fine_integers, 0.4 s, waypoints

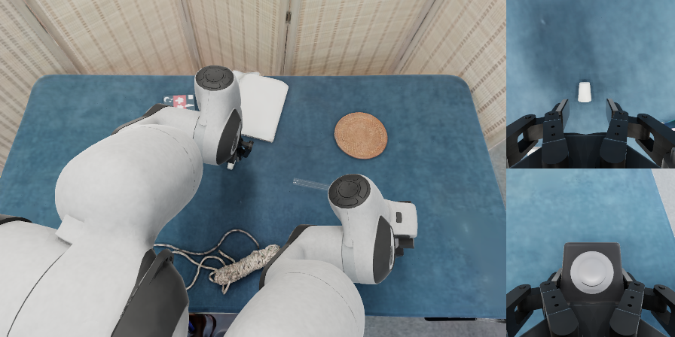R 377 -310 61, -9 -48 -87, -99 11 4, 59. L 599 85 56, 0 0 -100, 21 98 0, 44. Camera 230 -7 857, 38 3 -92, 5 -100 -1
37710,-30964,6052,18127,-20035,4235,5910,59937,8467,5609,-3352,-31211,-3,4435

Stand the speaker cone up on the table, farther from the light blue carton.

37634,-31389,5013,17120,-19942,5249,1916,59918,8481,5627,-3346,-31213,4,4447
